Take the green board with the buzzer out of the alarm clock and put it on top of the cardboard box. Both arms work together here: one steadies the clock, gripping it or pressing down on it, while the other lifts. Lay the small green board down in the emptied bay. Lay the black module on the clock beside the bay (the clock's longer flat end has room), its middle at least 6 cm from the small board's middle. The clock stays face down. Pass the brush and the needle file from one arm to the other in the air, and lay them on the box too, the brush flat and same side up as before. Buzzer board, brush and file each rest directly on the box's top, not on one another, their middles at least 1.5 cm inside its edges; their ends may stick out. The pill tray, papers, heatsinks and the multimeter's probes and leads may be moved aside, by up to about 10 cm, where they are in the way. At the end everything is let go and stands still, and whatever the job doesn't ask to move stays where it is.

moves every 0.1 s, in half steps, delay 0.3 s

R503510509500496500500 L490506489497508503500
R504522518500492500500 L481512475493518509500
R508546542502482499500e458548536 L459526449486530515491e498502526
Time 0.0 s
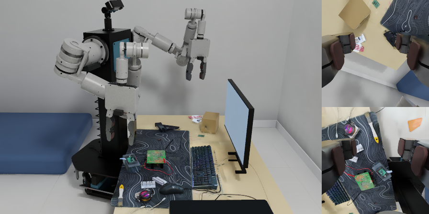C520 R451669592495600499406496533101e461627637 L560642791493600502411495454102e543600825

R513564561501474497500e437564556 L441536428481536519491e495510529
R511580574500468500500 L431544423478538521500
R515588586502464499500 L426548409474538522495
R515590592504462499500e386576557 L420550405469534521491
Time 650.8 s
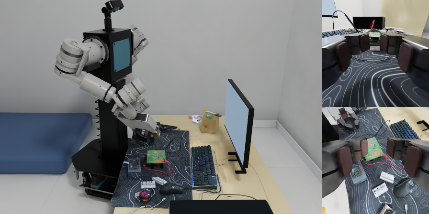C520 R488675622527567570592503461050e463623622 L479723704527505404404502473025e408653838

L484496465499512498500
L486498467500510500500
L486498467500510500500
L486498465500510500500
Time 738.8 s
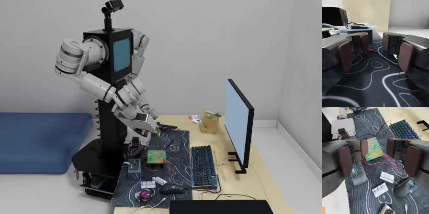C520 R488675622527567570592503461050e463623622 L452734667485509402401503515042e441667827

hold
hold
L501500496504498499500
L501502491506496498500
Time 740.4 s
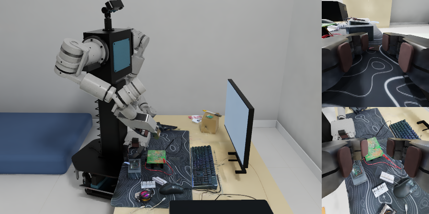C520 R488675622527567570592503461050e463623622 L452736664486515402401503514042e441667828

L496502501494502502500
L494502502494502502500
hold
hold
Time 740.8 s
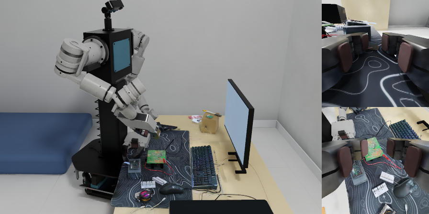C520 R488675622527567570592503461050e463623622 L451736665484511402401503516042e442668825

hold
hold
hold
hold
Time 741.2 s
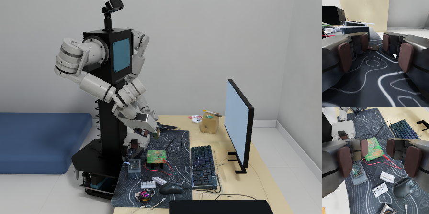C520 R488675622527567570592503461050e463623622 L450736665483508402401503517042e443668823

hold
hold
L502500499
hold
L502500499499500498496
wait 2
L500502500
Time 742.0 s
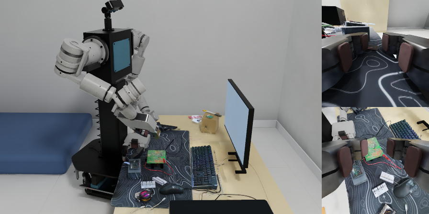C520 R488675622527567570592503461050e463623622 L450736665483508402401503517038e443668823

L500502500500500500496
L500502500500500500495
hold
hold
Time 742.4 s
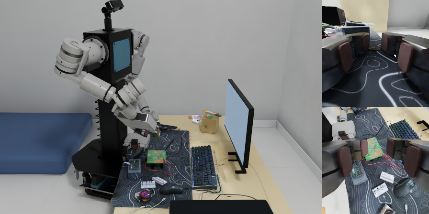C520 R488675622527567570592503461050e463623622 L450736665483508402401503517035e443668823

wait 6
L500502500500500500495
L500502500500500500495
L500502500500500500505
hold
hold
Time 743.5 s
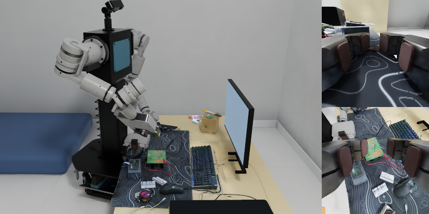C520 R488675622527567570592503461050e463623622 L450736664483508402402503517025e443668822

hold
hold
hold
hold
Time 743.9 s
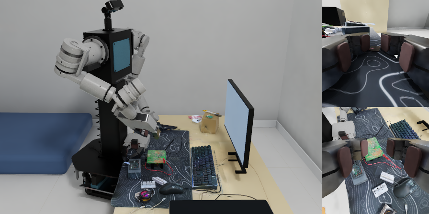C520 R488675622527567570592503461050e463623622 L450736664483508402401504517026e443668822

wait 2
L500498500
hold
L500496500
L500494500
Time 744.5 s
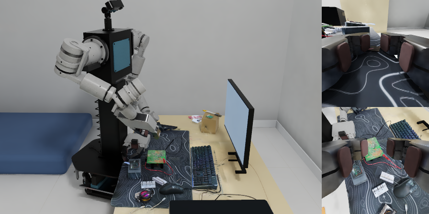C520 R488675622527567570592503461050e463623622 L450736664483508402401504517026e443668822

L500492500
L500492500
L500492500
L502490499
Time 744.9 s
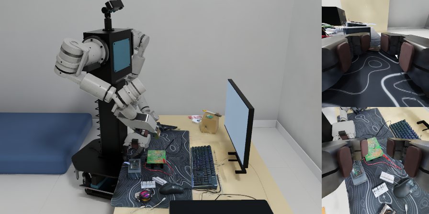C520 R488675622527567570592503461050e463623622 L451736664484508402401503517026e443668823

L502490499
L502490499
L500494500
hold
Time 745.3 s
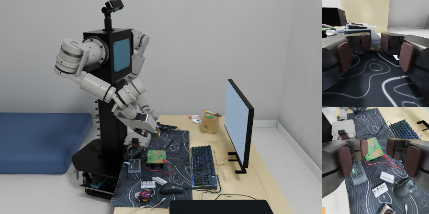C520 R488675622527567570592503461050e463623622 L451734664484508402401503517026e443668824

hold
hold
hold
L504492499500498500500
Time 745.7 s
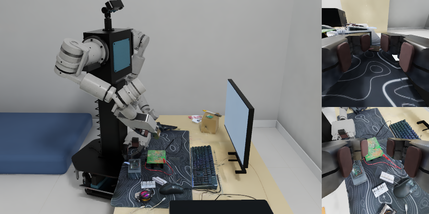C520 R488675622527567570592503461050e463623622 L451733664484508402401503517026e442668825

L508486497
L509482495500496500500
L511482494
L507482495500496500500
L509482495500494500500
L508480493501494502500
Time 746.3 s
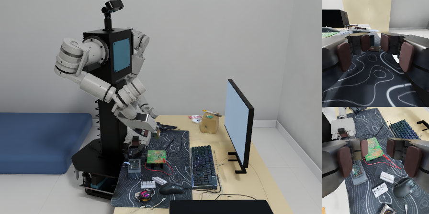C520 R488675622527567570592503461050e463623622 L453730663486508401401503514026e441667827

L508480493500494500500
L508482493500494500500
L507484491502494499500
L509488484502492499500
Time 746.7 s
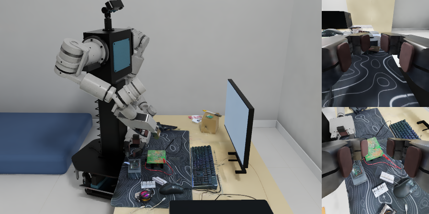C520 R488675622527567570592503461050e463623622 L455726662490509401401503510026e438667829

L509494478500492500500
L512496475500490500500
L514498474500490500500
L512498475500490500500
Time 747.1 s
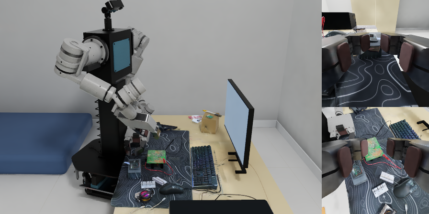C520 R488675622527567570592503461050e463623622 L457724660495510401400503505026e434666829

L512500475500490500500
L510498475500492500500
L511500477500492500500
L506500487
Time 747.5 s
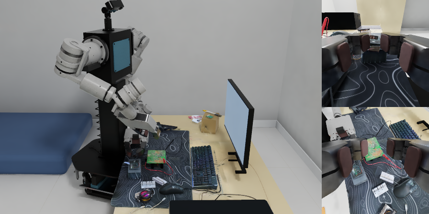C520 R488675622527567570592503461050e463623622 L460724654502510401400504498026e430665824

L502500495e506502500
Le511504507
hold
hold
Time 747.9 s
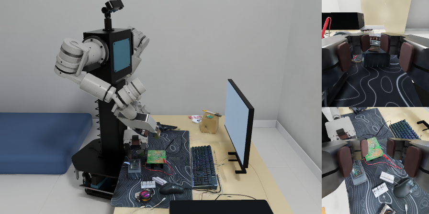C520 R488675622527567570592503461050e463623622 L462724651507510401400503494026e427664820

hold
L499500498
L500500494
L502504493
L501504491
L500504494
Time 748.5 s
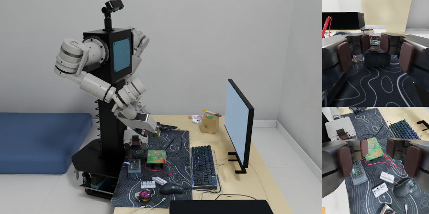C520 R488675622527567570592503461050e463623622 L462724651507510401400503494026e428665820

L501504497e518506504
Le520506508
L498506501
hold
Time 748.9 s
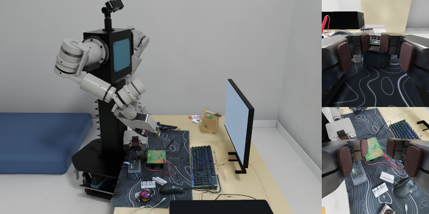C520 R488675622527567570592503461050e463623622 L462725649507510401400504493026e428665819

hold
hold
hold
L501500497
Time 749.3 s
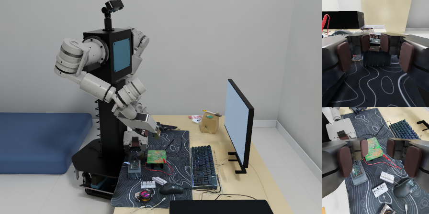C520 R488675622527567570592503461050e463623622 L462726649507510401400504494026e430666820

L501502497
L499502498500500500518
L499500498500500500518
L500500500501500502508
L500500500e515504507
Le515504505
hold
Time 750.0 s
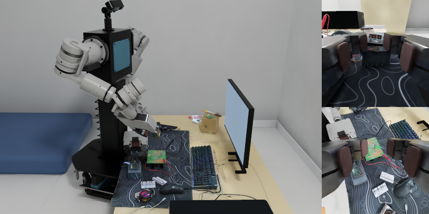C520 R488675622527567570592503461050e463623622 L462726649507510401400503494044e431666819

hold
hold
hold
hold
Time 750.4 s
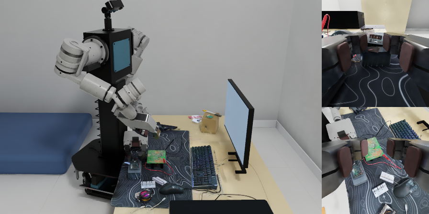C520 R488675622527567570592503461050e463623622 L462725649507510401400503494045e432666820

hold
hold
hold
hold
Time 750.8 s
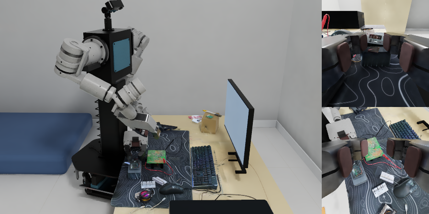C520 R488675622527567570592503461050e463623622 L462726649507510401400503494045e432666820

hold
hold
hold
hold
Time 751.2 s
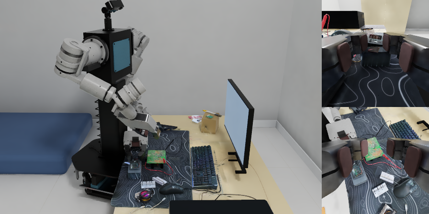C520 R488675622527567570592503461050e463623622 L462725649507510401400503494045e432666820

hold
hold
hold
hold
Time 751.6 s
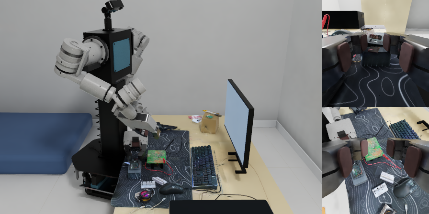C520 R488675622527567570592503461050e463623622 L462725649507510401400503494046e432666820

hold
hold
hold
hold
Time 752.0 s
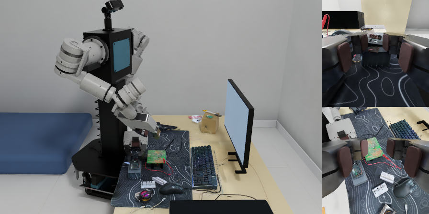C520 R488675622527567570592503461050e463623622 L462725649507510401400503494045e432666820

hold
hold
hold
hold
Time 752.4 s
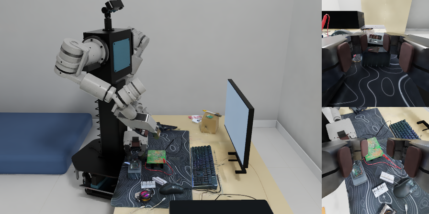C520 R488675622527567570592503461050e463623622 L462725649507510401400503494046e432666820

hold
hold
hold
hold
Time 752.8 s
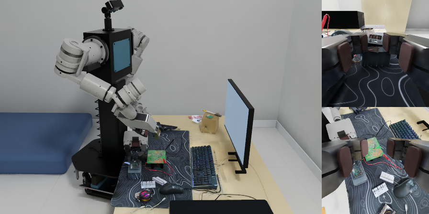C520 R488675622527567570592503461050e463623622 L462725649507510401400503494045e432666820

hold
hold
hold
hold
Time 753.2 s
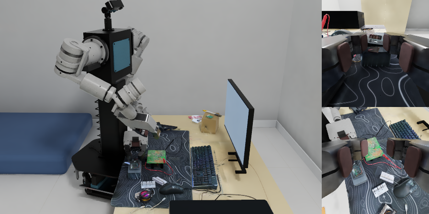C520 R488675622527567570592503461050e463623622 L462725649507510401400503494046e432666820

hold
hold
hold
hold
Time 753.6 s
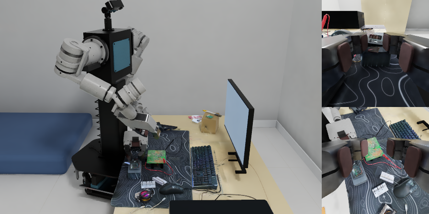C520 R488675622527567570592503461050e463623622 L462725649507510401400503494045e432666820

hold
hold
hold
hold
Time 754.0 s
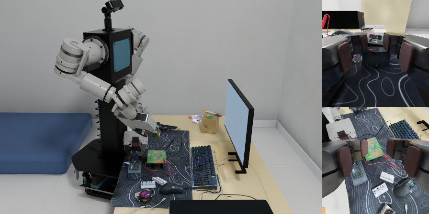C520 R488675622527567570592503461050e463623622 L462725649507510401400503494046e432666820

hold
hold
hold
hold
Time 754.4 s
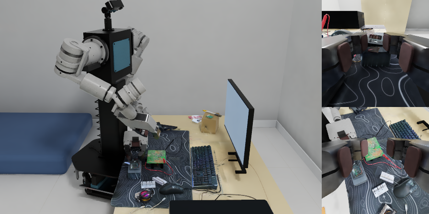C520 R488675622527567570592503461050e463623622 L462725649507510401400503494045e432666820

hold
hold
hold
hold
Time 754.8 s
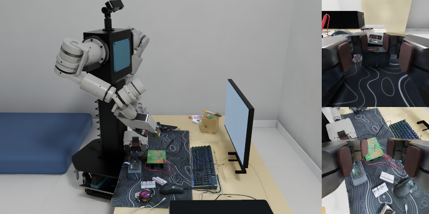C520 R488675622527567570592503461050e463623622 L462725649507510401400503494046e432666820

hold
hold
hold
hold
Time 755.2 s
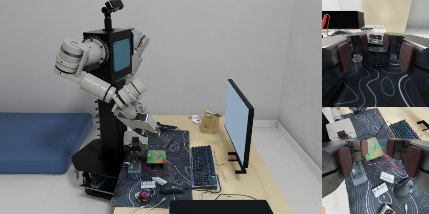C520 R488675622527567570592503461050e463623622 L462725649507510401400503494045e432666820

hold
hold
hold
hold
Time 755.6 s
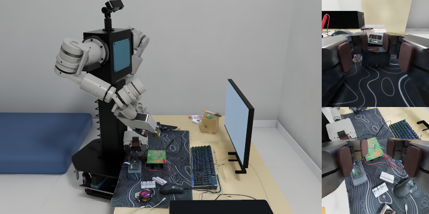C520 R488675622527567570592503461050e463623622 L462725649507510401400503494045e432666820

hold
hold
hold
hold
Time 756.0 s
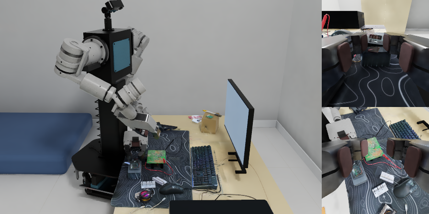C520 R488675622527567570592503461050e463623622 L462725649507510401400503494045e432666820

hold
hold
hold
hold
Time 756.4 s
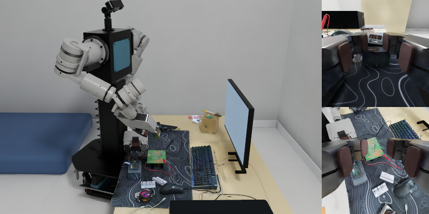C520 R488675622527567570592503461050e463623622 L462725649507510401400503494045e432666820

hold
hold
hold
hold
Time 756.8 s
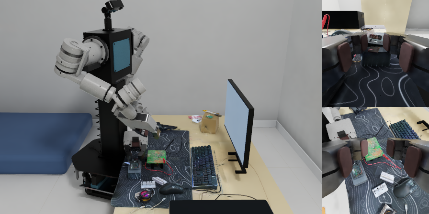C520 R488675622527567570592503461050e463623622 L462725649507510401400503494046e432666820

hold
hold
hold
hold
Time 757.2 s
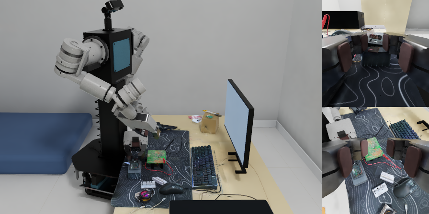C520 R488675622527567570592503461050e463623622 L462725649507510401400503494045e432666820

hold
hold
hold
hold
